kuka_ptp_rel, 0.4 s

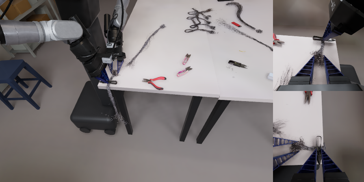R joints 33 -61 39 -140 13 58 -22, 101 -277 23, 40 -4 -92, -6 -100 1, 16. L joints -38 20 -94 -92 -10 19 50, 118 -196 10, 5 -85 -53, -100 -6 0, 33. Camera 365 -774 552, -15 63 -76, 99 12 -10

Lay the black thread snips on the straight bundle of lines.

R: PTP_REL {A1 -0.01, A2 0.28, A3 0.00, A4 0.07, A5 0.10, A6 -0.10, A7 0.00}
R: GRIP(0.0)
L: GRIP(27.8)
